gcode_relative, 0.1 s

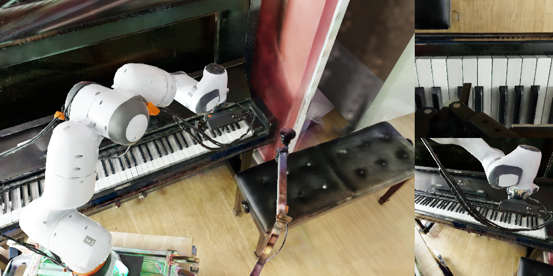R 556 -331 102, -3 1 -100, -49 87 3, 88. Camera -262 -383 1173, 59 5 -80, 9 -100 0

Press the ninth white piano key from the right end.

G91 G1 X0.0 Y0.0 Z0.0 A0.0 B0.0 C0.0 S88.0
